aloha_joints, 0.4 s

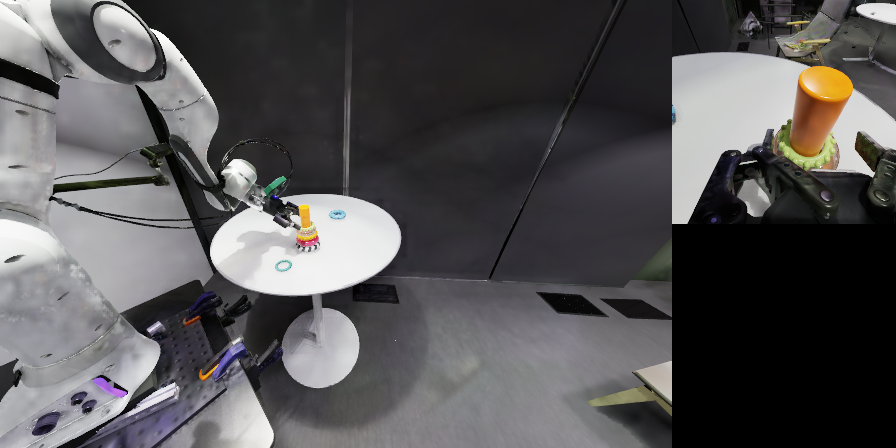R joints 13 24 16 -126 -85 116 -35, 576 98 122, 54 -68 -50, -78 -62 1, 84. Camera 192 -485 498, 61 63 -49, 72 -70 -1
[0.233, 0.415, 0.275, -2.191, -1.485, 2.020, -0.619, 1.00]

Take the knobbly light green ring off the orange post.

[0.225, 0.445, 0.259, -2.182, -1.546, 2.054, -0.581, 1.00]
